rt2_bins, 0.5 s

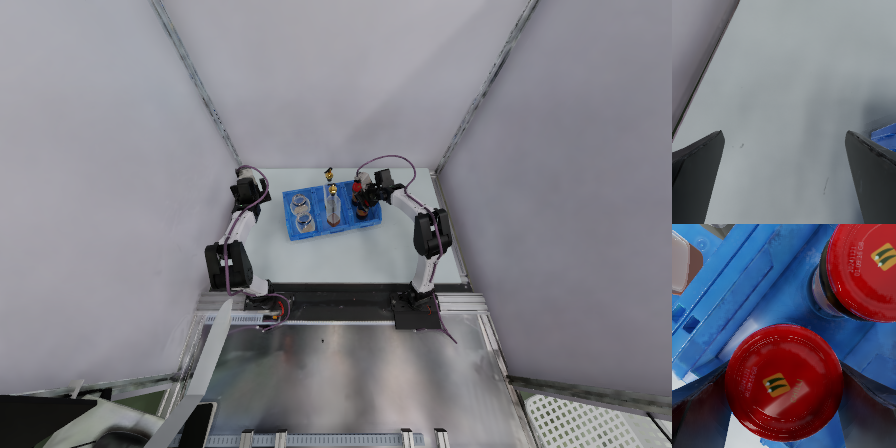R 443 -106 120, 43 55 -71, 79 -61 1, 68. L 427 396 193, 83 32 -46, 35 -94 -1, 87. Camera -196 20 977, 52 1 -86, 1 -100 0

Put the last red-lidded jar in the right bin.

0 128 128 128 128 127 127 6 128 128 128 128 128 128 0
